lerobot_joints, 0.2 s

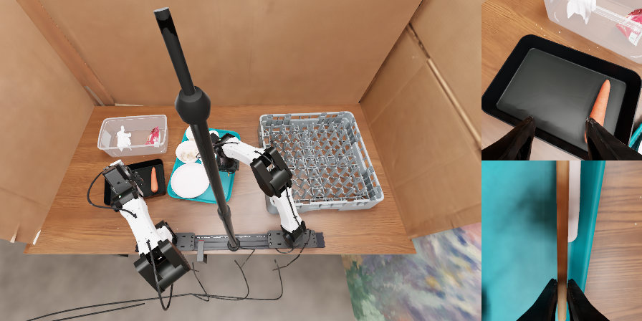R joints 42 122 92 -60 5 48, 317 8 57, 8 -5 -100, -10 -99 4, 6. L joints 38 48 34 -31 1 1, 218 407 175, 57 41 -71, 58 -81 0, 42. Camera -158 -20 1018, 48 -3 -88, -3 -100 1
{"right_j1.pos": 42.1, "right_j2.pos": 122.4, "right_j3.pos": 91.9, "right_j4.pos": -60.2, "right_j5.pos": 5.0, "right_j6.pos": 47.7, "right_grip.pos": 7, "left_j1.pos": 37.7, "left_j2.pos": 48.3, "left_j3.pos": 33.8, "left_j4.pos": -30.7, "left_j5.pos": 0.6, "left_j6.pos": 0.5, "left_grip.pos": 45}

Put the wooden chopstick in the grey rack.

{"right_j1.pos": 41.3, "right_j2.pos": 120.1, "right_j3.pos": 93.4, "right_j4.pos": -60.4, "right_j5.pos": 5.3, "right_j6.pos": 46.6, "right_grip.pos": 0, "left_j1.pos": 37.7, "left_j2.pos": 48.3, "left_j3.pos": 33.8, "left_j4.pos": -30.7, "left_j5.pos": 0.6, "left_j6.pos": 0.5, "left_grip.pos": 45}
